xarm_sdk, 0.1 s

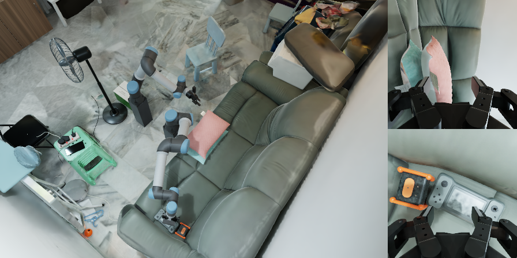R -680 -851 599, -21 -3 -98, -45 89 7, 59. L 295 -346 631, -12 -99 -1, 1 -1 100, 63. Camera -780 -1187 2771, 34 29 -89, 64 -77 0
right.set_servo_cartesian([-679.6, -851.4, 599.0, 175.8, -11.4, -152.0])
right.set_gripper_position(594)
left.set_servo_cartesian([295.5, -346.0, 630.5, 90.5, 0.8, -6.8])
left.set_gripper_position(635)

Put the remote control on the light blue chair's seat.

right.set_servo_cartesian([-682.9, -858.3, 599.6, 175.2, -12.4, -150.4])
right.set_gripper_position(596)
left.set_servo_cartesian([295.7, -345.9, 630.5, 90.5, 0.8, -6.8])
left.set_gripper_position(636)
